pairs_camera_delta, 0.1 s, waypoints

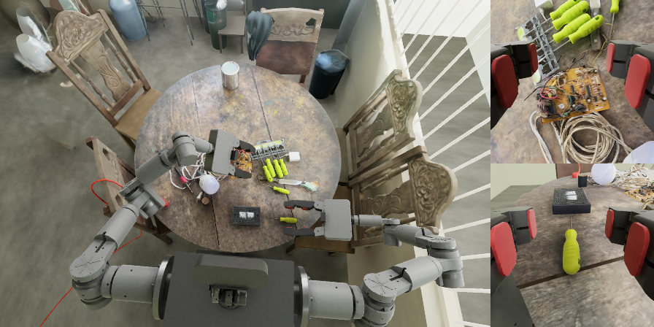R 198 260 1274, -95 2 30, 11 -90 42, 106. L 18 -5 1300, 54 19 82, -20 98 -9, 106. Camera 1317, 1 -41 -91

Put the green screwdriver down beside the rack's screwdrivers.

R: position x=+9 y=-18 z=-42 rotation rx=-0.6 ry=+5.9 rz=-2.4 grip=-1 | L: position x=+0 y=+0 z=+0 rotation rx=+0.0 ry=+0.0 rz=+0.3 grip=-1
